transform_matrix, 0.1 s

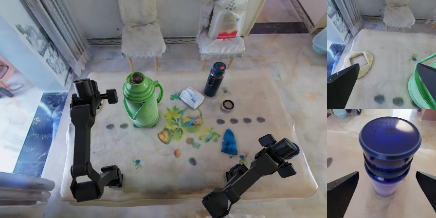R 95 -503 137, 26 -73 -63, -95 -32 -2, 84. L 352 354 286, 75 13 -65, 14 -99 -3, 86. Camera -105 45 976, 47 1 -88, -1 -100 -1
right matrix: 0.187 -0.948 0.256 0.095 -0.602 -0.317 -0.733 -0.503 0.777 -0.017 -0.630 0.137; gripper: 0.084
left matrix: 0.647 0.144 0.749 0.352 0.070 -0.989 0.130 0.354 0.760 -0.032 -0.650 0.286; gripper: 0.086

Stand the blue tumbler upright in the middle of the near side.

right matrix: 0.186 -0.948 0.258 0.099 -0.602 -0.317 -0.733 -0.516 0.777 -0.019 -0.629 0.132
left matrix: 0.647 0.146 0.749 0.352 0.071 -0.989 0.131 0.354 0.759 -0.032 -0.650 0.286
